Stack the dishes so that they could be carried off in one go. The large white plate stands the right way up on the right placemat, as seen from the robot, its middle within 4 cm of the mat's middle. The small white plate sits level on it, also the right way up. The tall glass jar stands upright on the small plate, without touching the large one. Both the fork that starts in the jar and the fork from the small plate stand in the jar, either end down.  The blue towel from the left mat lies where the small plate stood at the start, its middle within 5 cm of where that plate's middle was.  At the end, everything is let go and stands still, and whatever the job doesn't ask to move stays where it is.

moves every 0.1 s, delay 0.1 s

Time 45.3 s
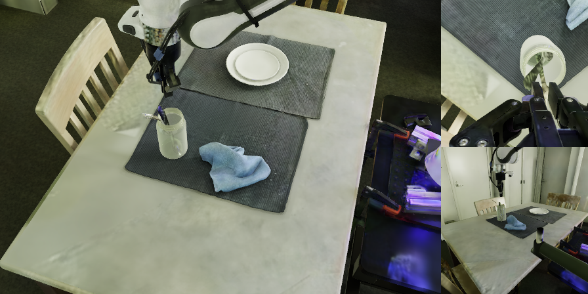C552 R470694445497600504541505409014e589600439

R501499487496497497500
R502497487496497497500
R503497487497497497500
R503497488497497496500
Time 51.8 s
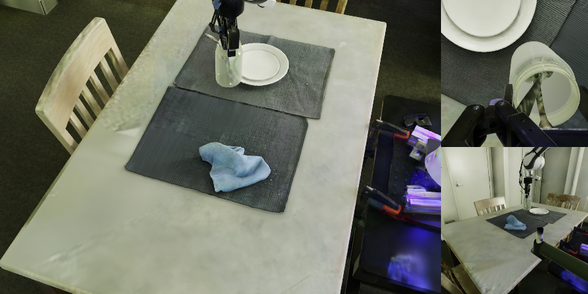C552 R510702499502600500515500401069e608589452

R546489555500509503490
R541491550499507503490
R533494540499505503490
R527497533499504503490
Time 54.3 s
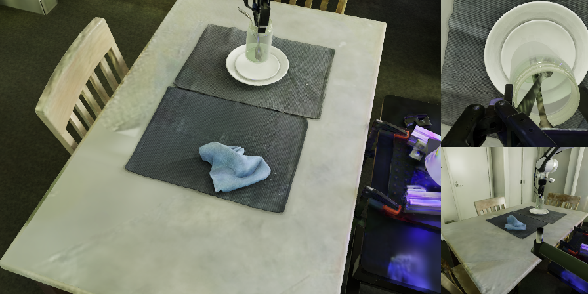C552 R531706527499600500500500400069e615588458

hold
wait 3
R499502497
R498504493
R497509491
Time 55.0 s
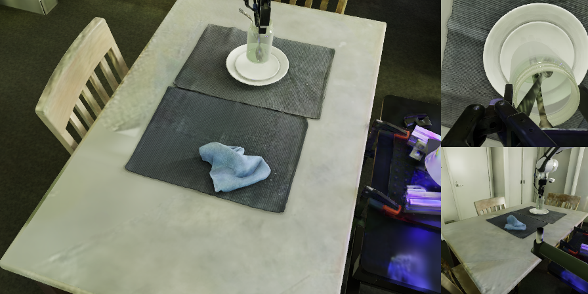C552 R532706527500600499500499400069e615588458

R496513489
R495515492
R495517496
R494515500
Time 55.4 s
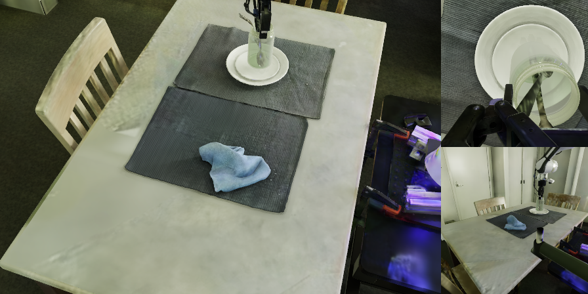C552 R532709524501600498501498400069e614588458

R494514502
R494512503
R494510503
R494507504
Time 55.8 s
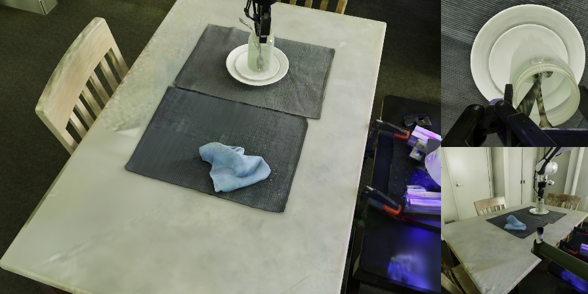C552 R532711523501600498501498400069e614589458

R494505504502501501490
R494504504502501501490
R494504504503501501490
R494504504503501501490
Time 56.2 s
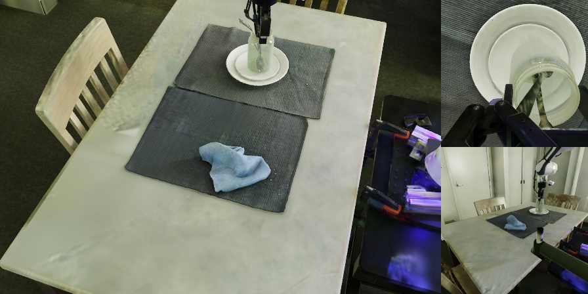C552 R532712523501600498501498400069e614589459

R495504503
R498504503
R500502503
R501501503
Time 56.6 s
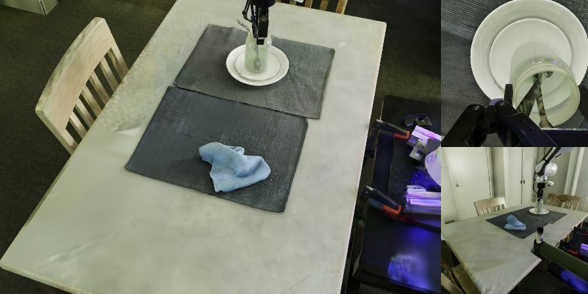C552 R530713523499600499501499400069e613590459

R502500502
hold
hold
hold
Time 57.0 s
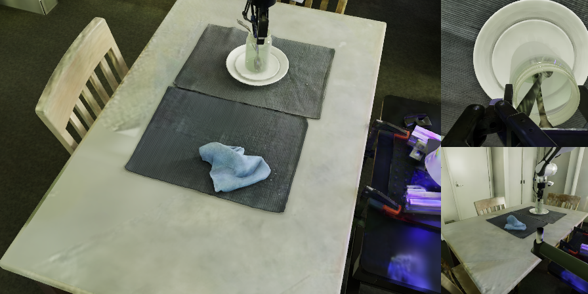C552 R531713524500600500501500400069e613590459

hold
hold
R500500499499500500520
R500500499499500500520
R500500499499500500520
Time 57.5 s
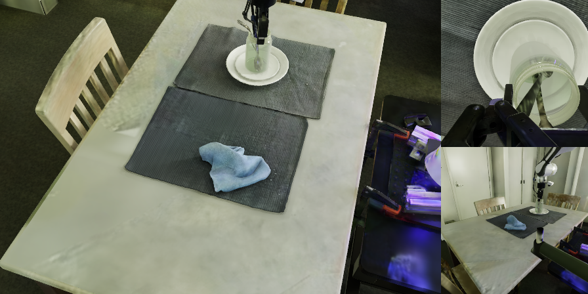C552 R531713524500600500501500400072e613590459

R500500499499500500514
R500491499499500500505
R500482499
R501462499
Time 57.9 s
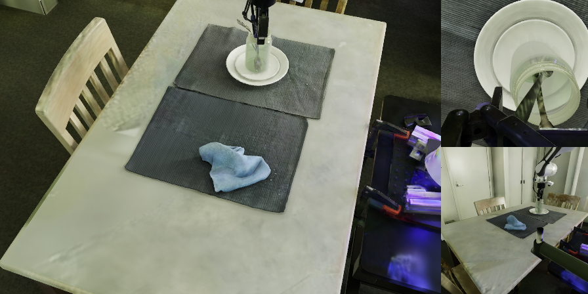C552 R530713524500600501501501400088e613589459

R502446497
R499441473498502499500
R495443449498503500500
R490464420497506500500
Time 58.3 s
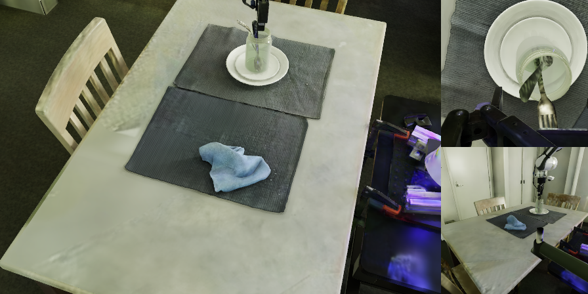C552 R529700524500600502500502400088e616586455

R490485401497507500500
R493504392497509499500
R495514392497510499500
R495518397498512501500
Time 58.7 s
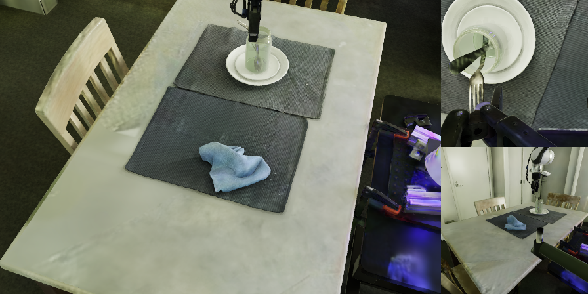C552 R523694498501600501494501400088e618580444

R495518401498512501500
R494518403499512501500
R493518404499512501500
R492521406499512501500
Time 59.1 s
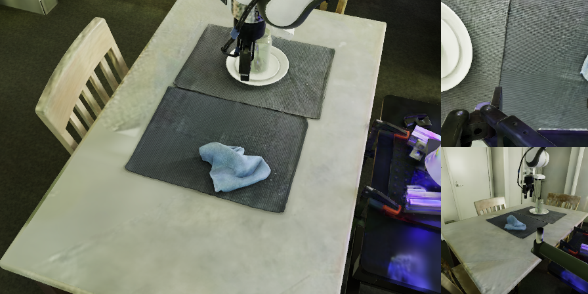C552 R518700468501600501483501401088e618577436

R492523408499511501500
R493525419500509501500
R493528430500508500500
R493531450500506500500
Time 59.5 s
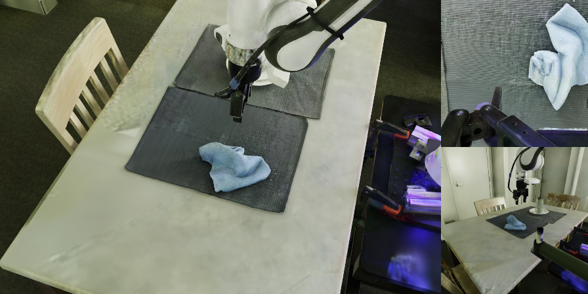C552 R515706439500600500473500404088e615578430

R494533464500505500500
R495530481500503500500
R497526491
R498517498
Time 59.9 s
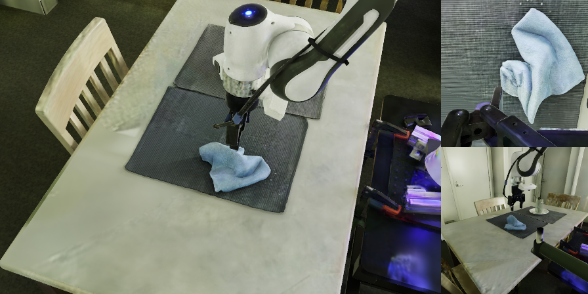C552 R514714427500600500469500405088e611580429

R498510501
R498505501
R498503501
R498502501
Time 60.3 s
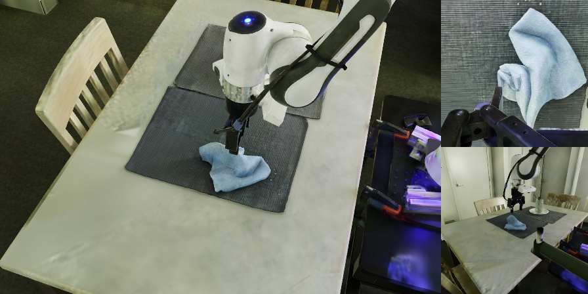C552 R514717427500600500468500405088e609581430

R498502501
R498502501
R498502500
R498502500
R499501500
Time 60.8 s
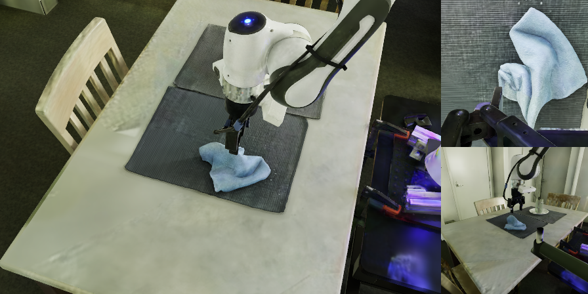C552 R513717427500600500468500405088e609581430

hold
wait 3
R499510501
R499521503500498500500
R498539504
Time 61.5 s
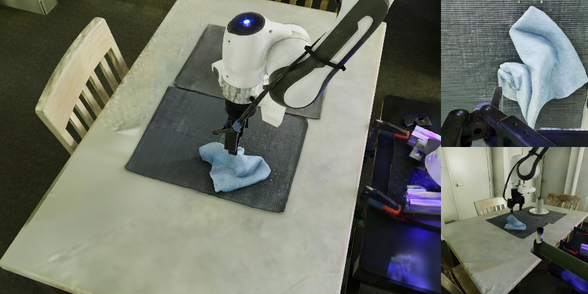C552 R513718427500600500468500405088e607582430

R497554504499497500500
R498556502
R497554501
R497541500
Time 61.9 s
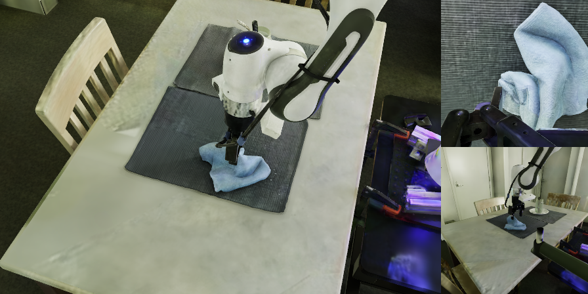C552 R513732429500600500471500404088e600587433

R496529499
R496515499
R496505500
R497500500
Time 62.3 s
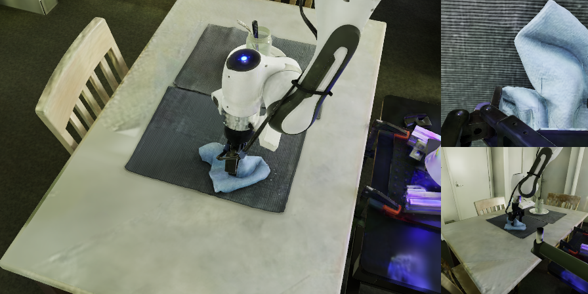C552 R513741428500600499471499404088e594593435

hold
hold
hold
hold
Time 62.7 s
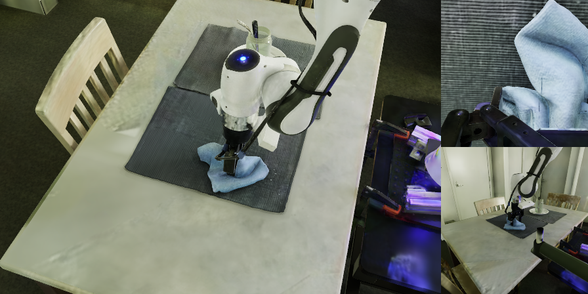C552 R512741428500600499471499404088e594593435

hold
hold
hold
hold
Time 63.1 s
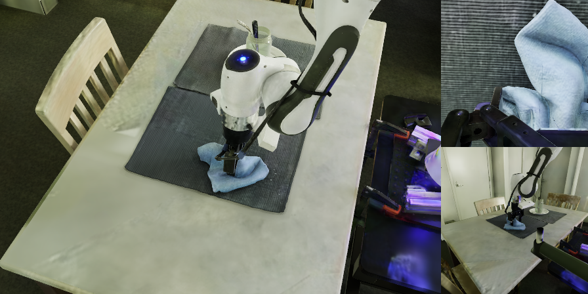C552 R512741428500600500471499404088e594593435

hold
hold
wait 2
R501500500500500500460
R501500500500500500460
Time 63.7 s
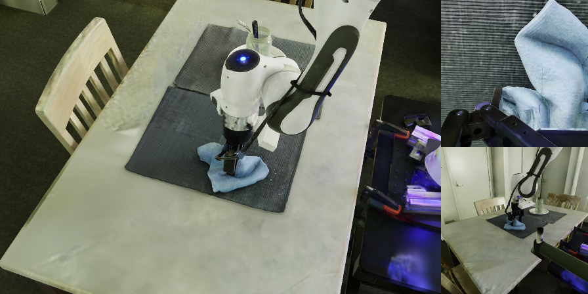C552 R512741428500600500471499404087e594593435

R501500500500500500460
R501500500500500499460
R503501500500500499460
R504502500500500499460
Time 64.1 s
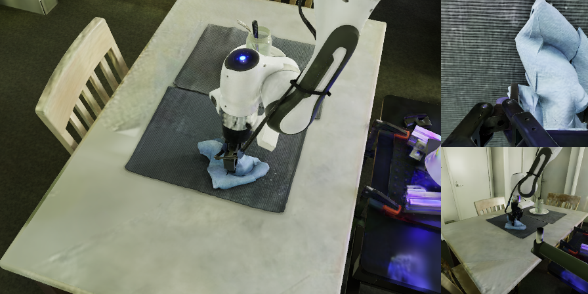C552 R511741429499600500471499404053e594593435

R505504499500500498460
R506505498500500498460
R507506497500500498460
R507506497500500498460
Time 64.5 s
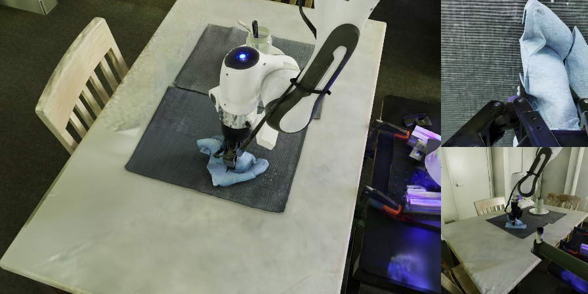C552 R511740429498600500471500404039e594593434

R507506496500500498462
R507506496499500498462
R507506496499500498462
R507506496
